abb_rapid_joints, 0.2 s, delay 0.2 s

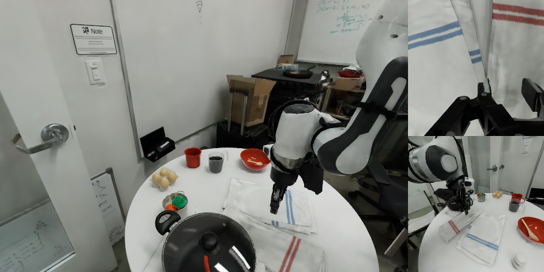R joints -18 51 13 -117 -40 164 24, 536 2 116, -1 0 -100, -9 100 0, 44. Camera 446 528 617, 53 -72 -45, -80 -60 1
MoveAbsJ [-18.1,50.9,12.6,-117.2,-40.2,163.8,23.8], vmax, fine, tool0;
g_MoveTo 44.0;

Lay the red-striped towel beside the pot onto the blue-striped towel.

MoveAbsJ [-16.8,54.5,11.1,-114.5,-40.7,165.2,24.9], vmax, fine, tool0;
g_MoveTo 44.2;
